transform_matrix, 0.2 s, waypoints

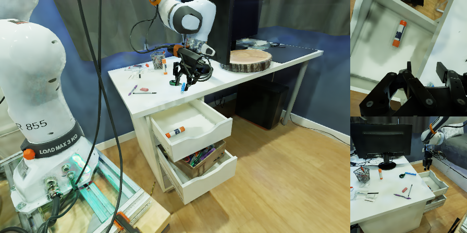R 521 8 90, -24 24 -94, -5 97 26, 51. Camera -33 -487 432, 58 59 -57, 66 -74 -9
matrix: -0.970 -0.046 -0.240 0.521 -0.105 0.965 0.240 0.008 0.220 0.258 -0.941 0.090; gripper: 0.051

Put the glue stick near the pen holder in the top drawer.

matrix: -0.967 -0.221 -0.127 0.533 -0.248 0.932 0.264 0.041 0.060 0.287 -0.956 0.108
